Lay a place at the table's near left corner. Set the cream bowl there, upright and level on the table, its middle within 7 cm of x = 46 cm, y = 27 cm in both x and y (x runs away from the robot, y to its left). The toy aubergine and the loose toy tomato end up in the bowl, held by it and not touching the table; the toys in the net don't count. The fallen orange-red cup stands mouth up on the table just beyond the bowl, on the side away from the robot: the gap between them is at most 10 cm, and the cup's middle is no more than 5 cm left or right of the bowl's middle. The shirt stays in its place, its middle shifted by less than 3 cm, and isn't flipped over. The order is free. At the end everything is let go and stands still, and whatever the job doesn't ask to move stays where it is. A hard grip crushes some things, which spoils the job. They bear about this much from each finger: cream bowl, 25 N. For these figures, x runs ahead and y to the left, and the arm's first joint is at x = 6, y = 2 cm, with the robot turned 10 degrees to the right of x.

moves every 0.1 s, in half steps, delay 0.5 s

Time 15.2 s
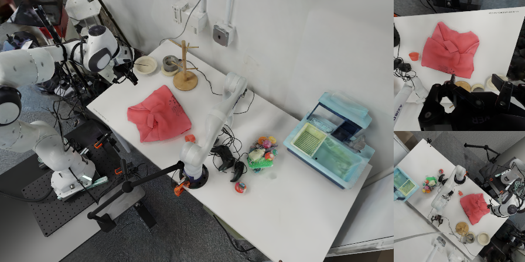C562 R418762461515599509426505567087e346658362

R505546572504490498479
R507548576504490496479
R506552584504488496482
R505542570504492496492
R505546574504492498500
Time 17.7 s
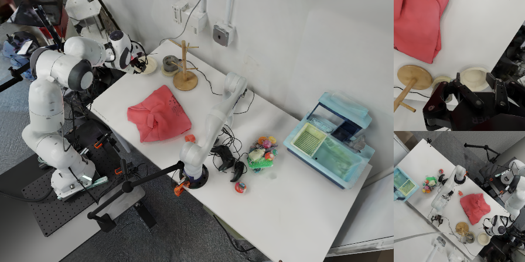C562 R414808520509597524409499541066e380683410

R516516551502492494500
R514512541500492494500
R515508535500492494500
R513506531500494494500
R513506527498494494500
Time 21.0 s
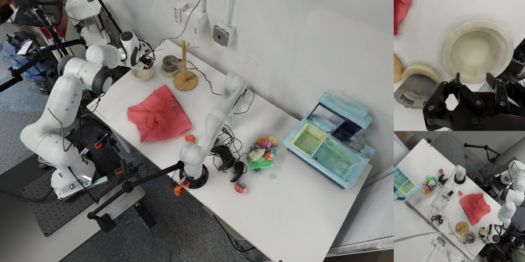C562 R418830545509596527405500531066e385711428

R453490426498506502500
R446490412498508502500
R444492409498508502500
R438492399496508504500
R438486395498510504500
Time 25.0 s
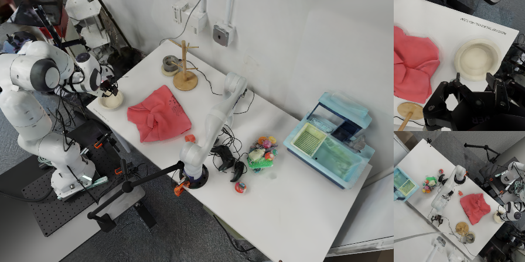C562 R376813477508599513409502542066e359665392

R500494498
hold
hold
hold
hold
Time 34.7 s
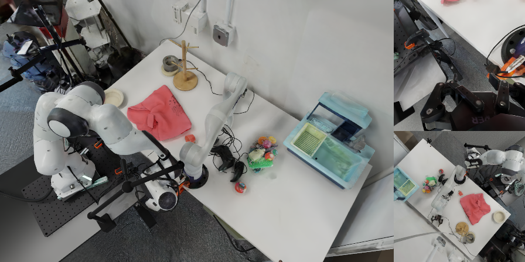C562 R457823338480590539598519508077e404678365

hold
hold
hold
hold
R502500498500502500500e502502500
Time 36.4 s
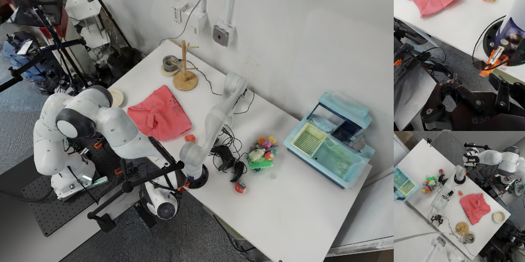C562 R468824336494587549596518479077e411685366

R647524438513546481500e560612505
R649522440513542479500e556618504
R649518444515538477500e550622502
R646514450515532475500e544626500
R642510458517526473500e538628498
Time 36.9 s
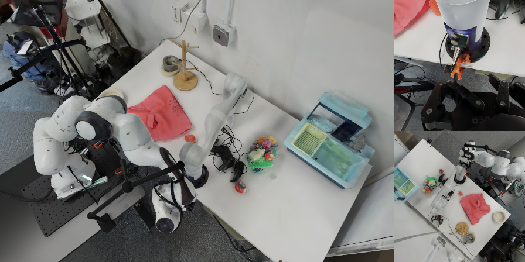C562 R492827328522582554584512448077e421699367

R634506468517522473500e530628495
R625504479517516473500e524626493
R612504493519510473500e518622491
R600504504519506475500e513618489
R587504514519502477500e507614486
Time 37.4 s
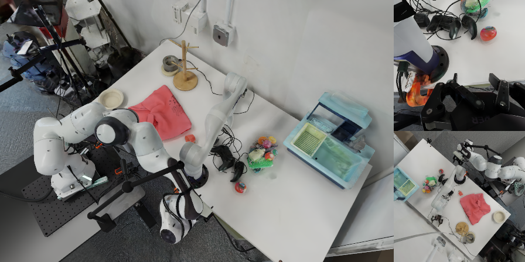C562 R518826320548570553571505430077e428715368

R575506521519498479500e501606484
R561508527519496483500e497600484
R549510530519494485500e495590484
R539510530519494487500e493580484
R529510525517494489500e493568484
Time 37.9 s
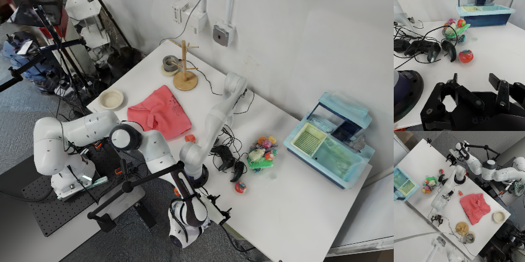C562 R541823320566549556564501423077e432735367

R521510519512496493500e493556484
R514508511510496494500e493544486
R510504500506498498500e495530488
R506502492e497518488
R505500486
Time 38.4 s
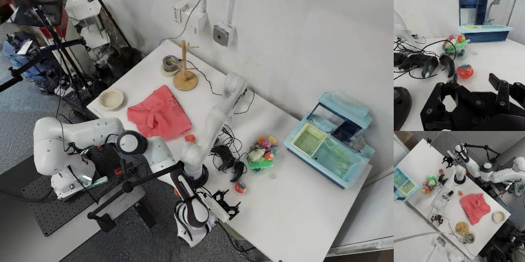C562 R552822327570531564567502426077e432750366

R503498484
R503498482
R503498482
R503500484
R502502490
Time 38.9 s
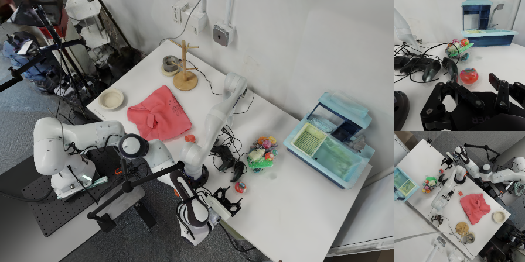C562 R554823332569525568570503428077e431757365

R502502496
hold
hold
hold
hold
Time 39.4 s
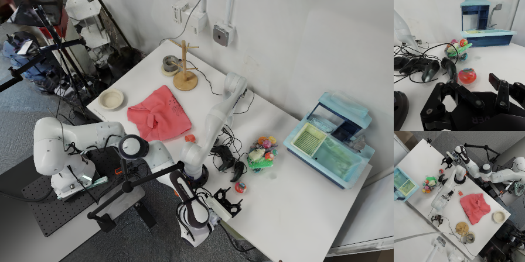C562 R554823330569525568569504428077e431757364

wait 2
R506510504e500502496
R517534519502498506500e499506480
R532558539503496512500e498514456
R546570558503492514500e495520434
R553562566503488514500e494522416
R553538560502488508500e490520411
R544514542500490504500e491516422
R529498521500492500500e493508442
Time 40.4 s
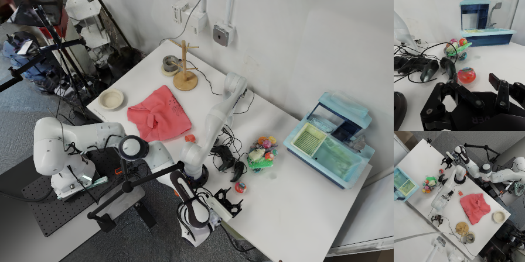C562 R556826332569526567569506427077e430759362

R514494507
R506498500
hold
hold
hold
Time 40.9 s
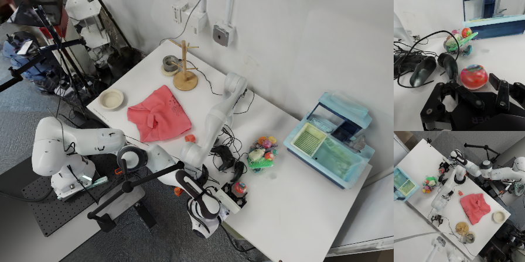C562 R563835342564530570571511430077e430762354

hold
R502496500
R502494498
R502494498
R500494498
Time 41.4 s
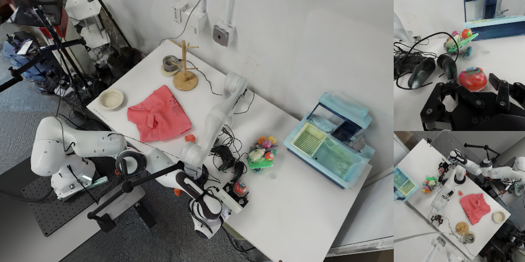C562 R564835342563530572572511432077e429763350

R500494500
hold
hold
hold
R498502498
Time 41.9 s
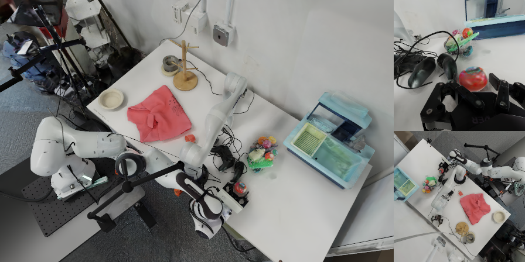C562 R565835342563530572573511432077e429763349

hold
hold
hold
hold
hold
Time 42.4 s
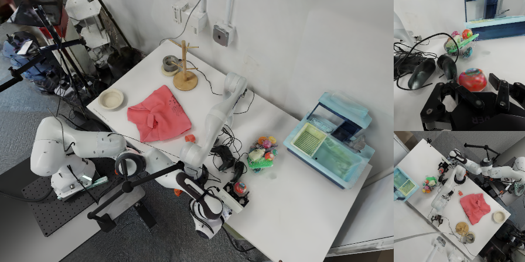C562 R565834342563530572572511432077e429762349

hold
hold
hold
hold
R500500500500500500460
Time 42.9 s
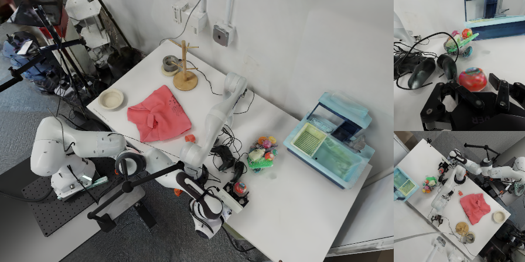C562 R565834343563530572572511432077e429762349

R500500500500500500460
R500500500500500500460
R500500500500500500460
R498500500500500500460
R498500500500500500460
R498500500500500500460
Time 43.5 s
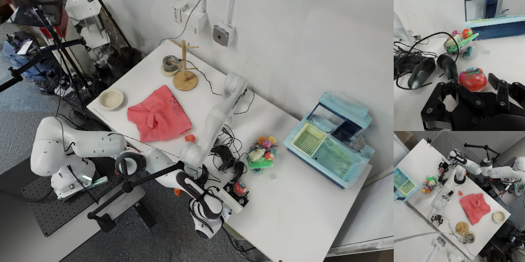C562 R565834342563530572572511432064e429762350

hold
hold
hold
hold
hold
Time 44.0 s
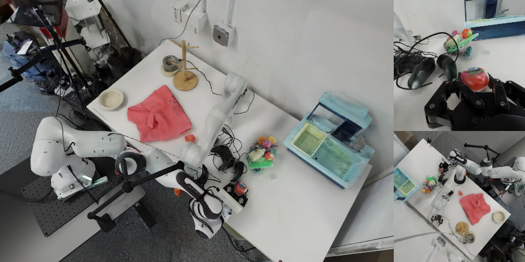C562 R565834342563530571572511432058e429762350

hold
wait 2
R498500498e500502498
R494500492e502498506
R485498481496500498490e503490516
R475494467494502496490e507482530
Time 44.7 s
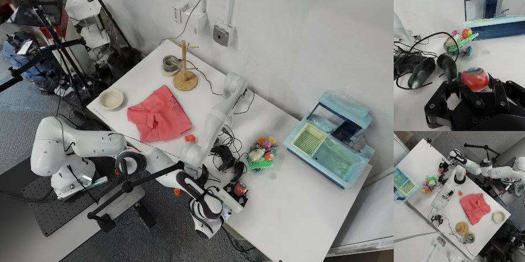C562 R564834342563530571572511432058e429762350

R464486454492504496490e510474546
R454474444490506494490e511468561
R445458436488508489490e511460573
R437438433487510485490e510454585
R427420433485512481490e508448592
R419404434485514479490e504446596
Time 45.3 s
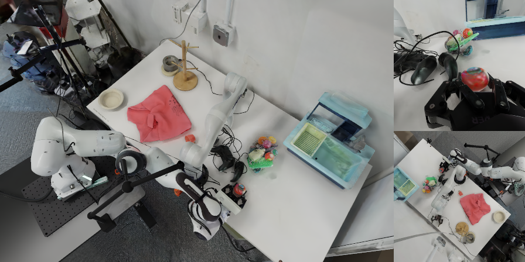C562 R562834340563530572573509432058e430760352

R411392440485516477490e500444598
R406384446485516475490e496446596
R404382454485516473490e492448592
R405382464487514473490e488452584
R411390470487514475490e487456573
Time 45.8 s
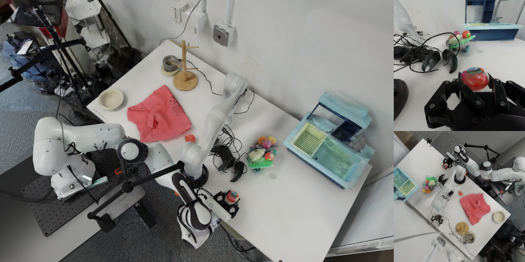C562 R549826327567531567571498430058e431754363

R423400479489512478490e487460562
R441416483491510480490e488466550
R462436490495508484490e491476534
R486454493497506488490e495484518
R502468494498504492490
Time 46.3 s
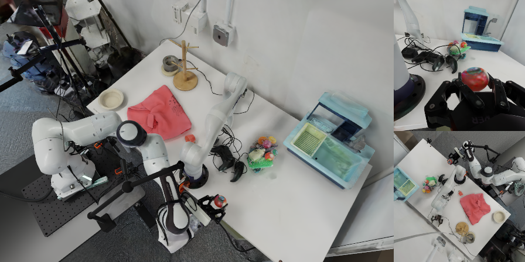C562 R531808318575527560565482426058e431746377

R512474495498502492490
R516476493498502494490
R516476493500502494490
R518476493500502494490
R516480493
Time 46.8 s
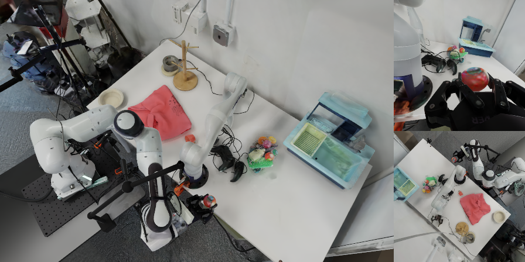C562 R521800317580524556560476424058e429742384

R514486495
R510494496
R508500496
R506504496
R504504494
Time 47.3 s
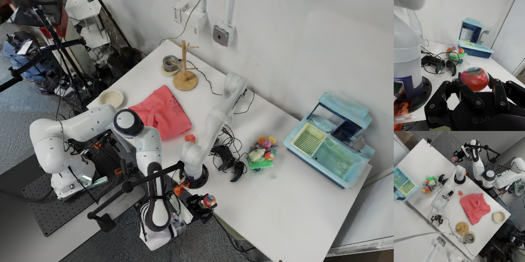C562 R522798317580522555560474424058e429742385

R504506494
R502504494
R502504496
R500504498
R500504500
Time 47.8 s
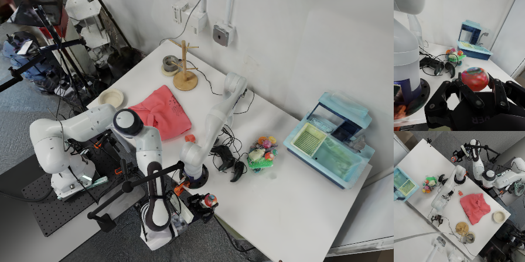C562 R523796317580521555559473424058e429741385

R498504502
R498504502
R498504502
R498504502
R498504502
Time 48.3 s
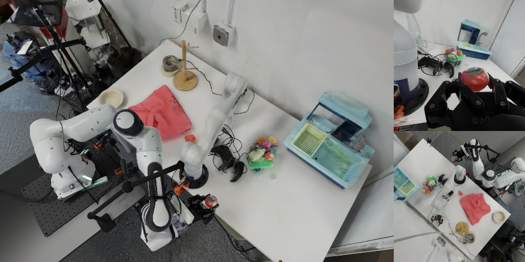C562 R523796316581521555559473424058e429741384

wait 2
R498504500e500500500
R496510498498500504490e500494500
R490520498496502510490e500484500
R484532495495504516490e500470502
R474542499493504522490e498452502
R464546504491504526490e498432502
R454548510491502528490e494412502
R441548515489500530490e492398500
R427548523487496531490e488386497
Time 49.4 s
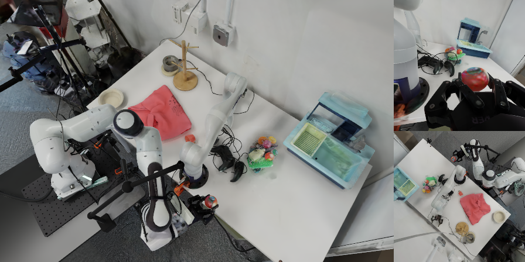C562 R523799315581524554559475423058e429741384

R415546530485492533490e482380495
R402542538484488535490e478374493
R394536543482482535490e472370491
R386528549483476533490e467370487
R380520551481468531490e463372484
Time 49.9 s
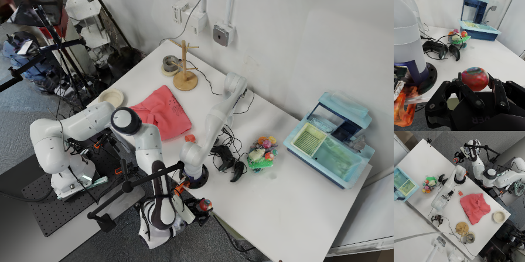C562 R516812314575544550562482423058e429734384

R378512551481464529490e459376482
R378504547481460525490e455380480
R382498543481456523490e451384478
R388492539481454519490e451392476
R398486534483454515490e449400476
